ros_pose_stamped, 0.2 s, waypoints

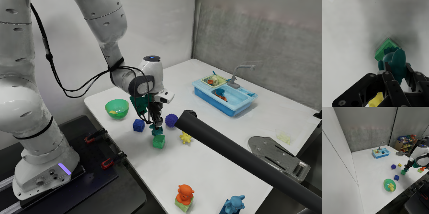R 429 -68 145, -3 -7 -100, 30 95 -7, 26. Camera 62 -545 752, 50 60 -63, 77 -64 0
pose: {position: {x: 0.4294, y: -0.0681, z: 0.1450}, orientation: {x: -0.154, y: -0.987, z: 0.036, w: 0.008}}
gripper: {position: 0.0263}

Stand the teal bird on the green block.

pose: {position: {x: 0.4419, y: -0.0749, z: 0.1262}, orientation: {x: -0.146, y: -0.989, z: 0.031, w: 0.002}}
gripper: {position: 0.0000}
